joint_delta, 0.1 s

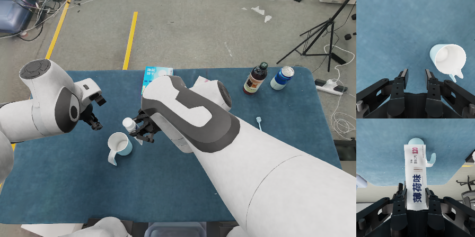R joints 25 -6 12 -143 79 137 16, 359 147 253, -6 77 -64, -100 -7 1, 32. L joints 16 -11 -6 -153 -4 140 14, 399 321 168, -2 -3 -100, -71 -70 3, 32. Camera 148 -15 866, 38 3 -93, 6 -100 -1

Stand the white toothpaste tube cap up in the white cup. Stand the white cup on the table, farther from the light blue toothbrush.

R532556538556528557522468 L502542529560510476642499
